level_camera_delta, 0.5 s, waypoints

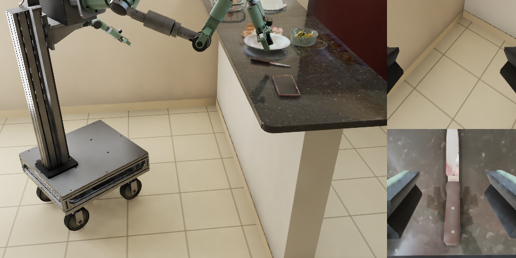R 332 705 1781, 40 90 -16, -37 0 -93, 54. L -475 1110 2862, 54 69 49, 69 -3 -73, 75. Base. Head -48 26. Camera 789, 0 54 84, 100 0 0

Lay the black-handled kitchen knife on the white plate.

R489556504505502512494 L500500500 E501500
